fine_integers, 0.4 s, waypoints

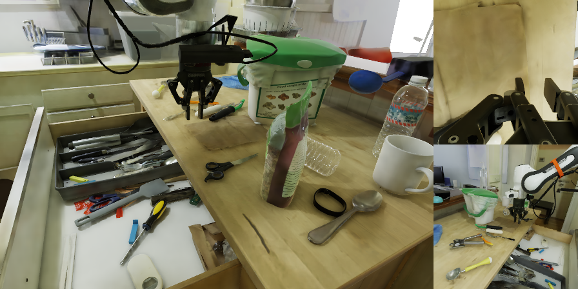R 560 -122 61, -2 0 -100, -93 38 2, 30. Camera 190 -602 307, 60 64 -48, 74 -67 5
56042,-12167,6066,17423,-25933,-125,3003

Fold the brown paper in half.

56018,-13339,6657,19103,-24921,-35,2947
